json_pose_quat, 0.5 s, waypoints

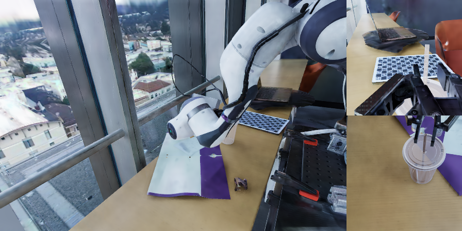R 607 -162 165, -24 -96 -11, -97 25 0, 32. Camera 317 596 520, 58 -70 -41, -79 -61 -9
{"arm": {"position": [0.607, -0.162, 0.165], "rotation": [0.528, 0.457, -0.587, 0.410], "gripper": 0.032}}

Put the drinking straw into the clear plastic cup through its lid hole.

{"arm": {"position": [0.618, -0.124, 0.188], "rotation": [0.525, 0.461, -0.588, 0.408], "gripper": 0.085}}
